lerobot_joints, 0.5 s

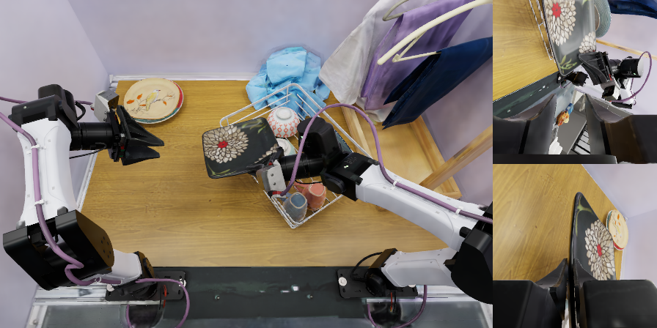R joints 42 77 54 -7 -43 -70, 236 27 211, 2 93 -37, 69 25 68, 7. L joints 21 84 84 -84 62 -8, 256 243 291, 36 -80 -48, 21 -43 88, 36. Camera -111 42 853, 49 -1 -87, -1 -100 0
{"right_j1.pos": 41.6, "right_j2.pos": 77.4, "right_j3.pos": 53.7, "right_j4.pos": -6.8, "right_j5.pos": -42.6, "right_j6.pos": -69.9, "right_grip.pos": 8, "left_j1.pos": 20.8, "left_j2.pos": 83.7, "left_j3.pos": 84.3, "left_j4.pos": -83.9, "left_j5.pos": 61.6, "left_j6.pos": -8.1, "left_grip.pos": 42}

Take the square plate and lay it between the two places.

{"right_j1.pos": 43.5, "right_j2.pos": 81.0, "right_j3.pos": 58.1, "right_j4.pos": -2.3, "right_j5.pos": -45.2, "right_j6.pos": -79.5, "right_grip.pos": 0, "left_j1.pos": 20.8, "left_j2.pos": 83.7, "left_j3.pos": 84.3, "left_j4.pos": -83.9, "left_j5.pos": 61.6, "left_j6.pos": -8.1, "left_grip.pos": 42}
